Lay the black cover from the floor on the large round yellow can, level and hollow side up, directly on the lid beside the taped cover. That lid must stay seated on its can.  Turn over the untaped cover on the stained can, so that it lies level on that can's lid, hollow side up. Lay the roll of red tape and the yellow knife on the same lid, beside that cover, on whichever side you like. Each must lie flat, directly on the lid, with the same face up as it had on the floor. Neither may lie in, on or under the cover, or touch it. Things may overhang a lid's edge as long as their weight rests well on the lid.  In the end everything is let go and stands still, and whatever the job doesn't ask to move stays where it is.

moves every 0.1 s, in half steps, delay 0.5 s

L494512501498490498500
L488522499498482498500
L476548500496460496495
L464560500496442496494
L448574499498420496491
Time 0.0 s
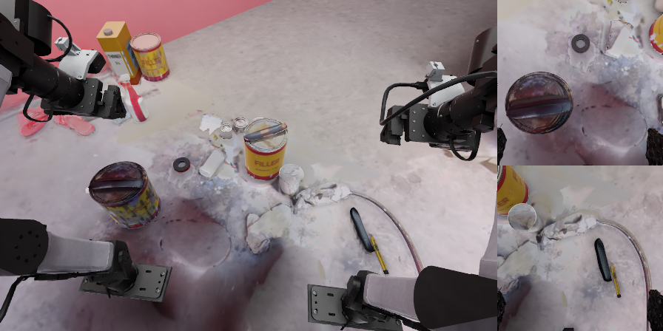C554 R581595336504589545599502489094 L421594355505588547599500489094

L436578502502406498494
L428584503504396500491
L422584506506388501493
L418586504506386503491
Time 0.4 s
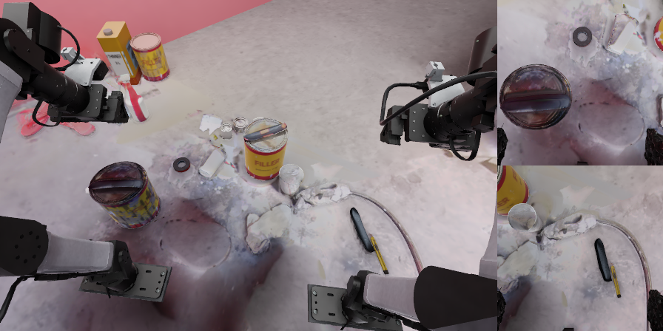C554 R581595336504589545599502489094 L420599355504590543600498495093

L418590504506384503494
L420600500502384504500
L421604496502384504500
L431596493503392506500
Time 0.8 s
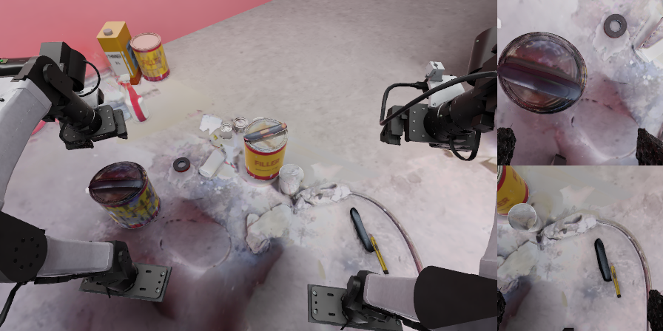C554 R581595336504589545599502489094 L413618353489594533592498539080

L439590492505400506500
L453574491505414506500
L463564490503426506500
L475546488501442506500
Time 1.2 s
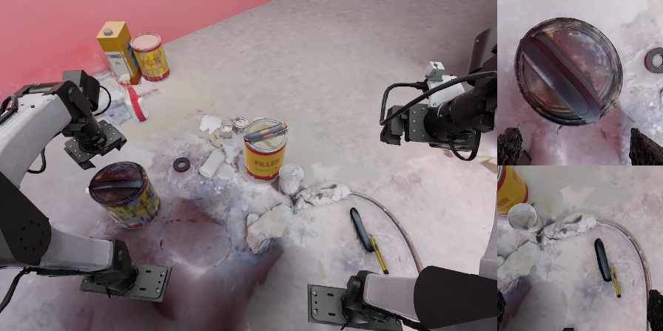C554 R581595336504589545599502489094 L404632353475594522564499577073

L481534488499454506500
L484520483497470506500
L486510481495480507500
L488506479495488507500
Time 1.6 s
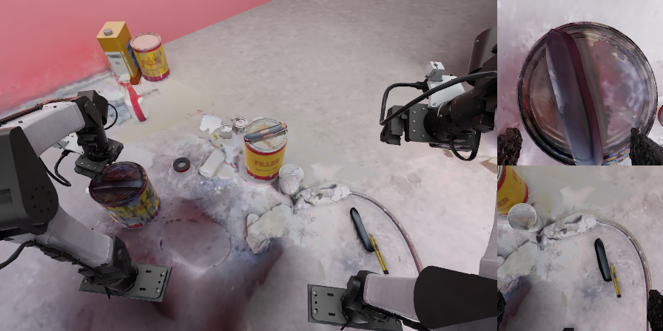C554 R581595336504589545599502489094 L395650352469595506517500599073

L488504479493492507500
L490504477491494507500
L490504477491494507500
L492504479490496505500
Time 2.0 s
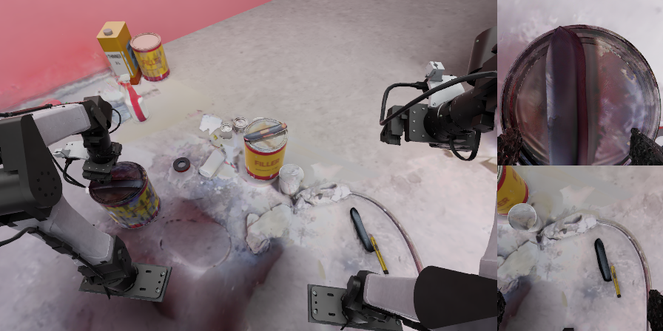C554 R581595336504589545599502489094 L394655354468595502498497600073

L494504480492496503500
L498504484492498501500
L501502488494500499500
L501502492
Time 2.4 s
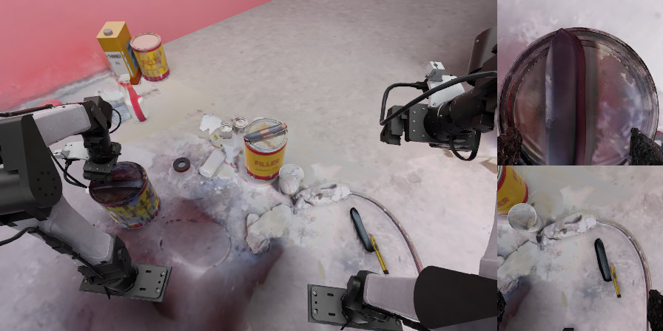C554 R581595336504589545599502489094 L393655354467594502495496600073

L502500496
hold
hold
hold
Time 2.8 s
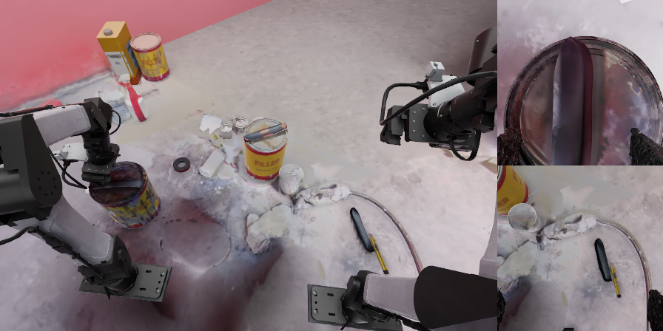C554 R581595336504589545599502489094 L392655352465594500493498600073

hold
L500508502
L500514502
L498526504
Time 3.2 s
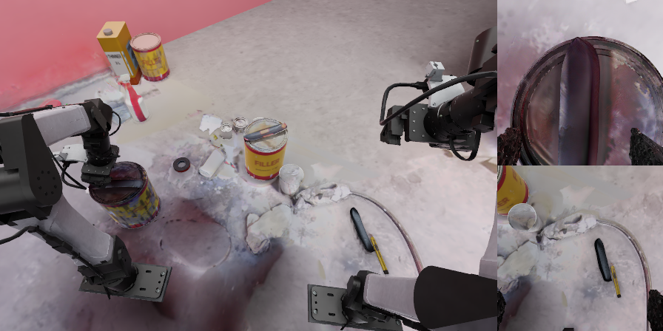C554 R581595336504589545599502489094 L392655351465594498492500600073

L495534509
L493538515
L494538519508502501500
L496534522508504501500
L496530522508504501500
L496524522508504501500
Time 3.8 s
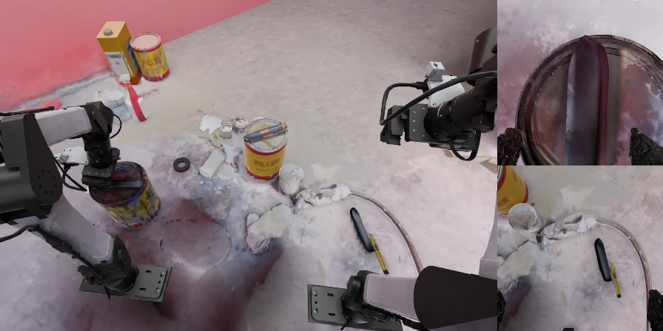C554 R581595336504589545599502489094 L392658349466594495492502600073

L496520522508504501500
L496516520508504501500
L498514518508504501500
L498510516508504501500
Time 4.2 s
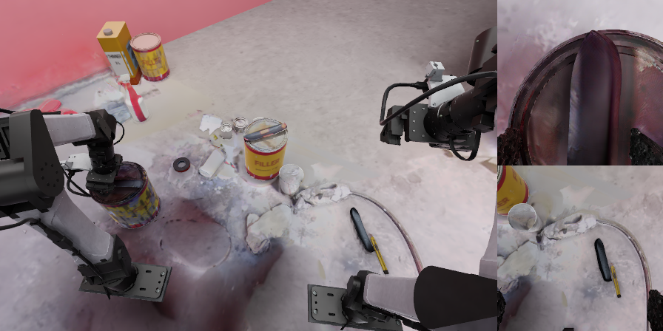C554 R581595336504589545599502489094 L392664349466594494491504600073

L498508516506502501500
L498508516506502501500
L498508516506502501500
L498508516506502501500
